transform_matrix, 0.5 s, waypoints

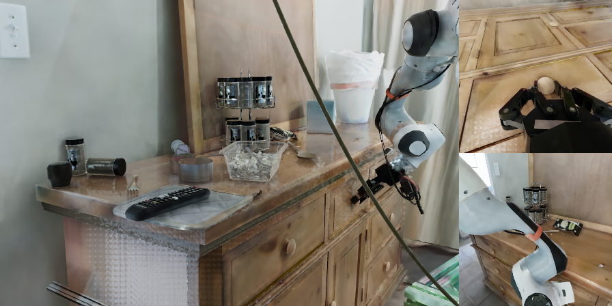R 571 -383 102, 58 35 -73, -23 94 26, 46. Camera -231 906 547, 74 -65 -19, -66 -75 0
matrix: -0.777 -0.234 0.584 0.571 -0.023 0.938 0.346 -0.383 -0.629 0.256 -0.734 0.102; gripper: 0.046

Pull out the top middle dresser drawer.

matrix: -0.782 -0.236 0.577 0.538 -0.023 0.936 0.351 -0.390 -0.623 0.261 -0.738 0.102; gripper: 0.005
